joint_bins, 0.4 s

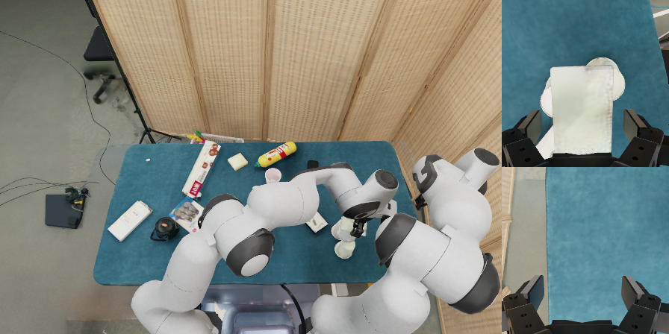R joints -23 8 -17 -120 3 128 88, 435 -611 232, 0 0 -100, -8 100 0, 70. L joints -36 35 -27 -90 17 120 -8, 371 -337 191, 0 0 -100, -97 25 0, 74. Camera -84 22 1249, 55 4 -83, 5 -100 -1

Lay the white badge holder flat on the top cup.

128 128 128 128 128 128 128 211 129 119 125 137 123 111 131 223
